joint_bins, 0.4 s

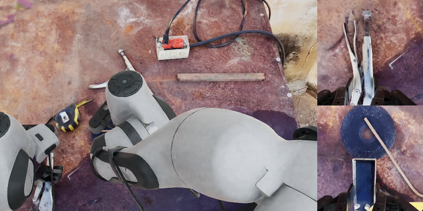R joints 61 24 -20 -126 14 146 -23, 422 68 42, 0 -1 -100, 80 -60 0, 39. L joints -13 -2 19 -165 6 161 3, 348 320 39, -1 1 -100, -6 -100 -1, 39. Camera 72 33 968, 46 -3 -89, -8 -100 0

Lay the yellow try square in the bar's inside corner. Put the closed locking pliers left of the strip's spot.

146 129 125 126 135 131 194 0 129 139 124 129 117 138 133 0
